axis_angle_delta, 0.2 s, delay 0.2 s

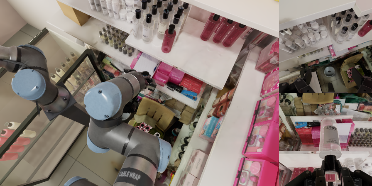R 386 16 126, 65 24 -72, -34 94 0, 28. L 371 365 302, 46 0 -89, 1 -100 1, 88. Camera 189 -182 645, 23 28 -93, 77 -64 0

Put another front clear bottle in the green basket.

right position: 3.8 0.4 -5.2; rotation: 0.09 0.42 -0.90 9.0; gripper: 0.0
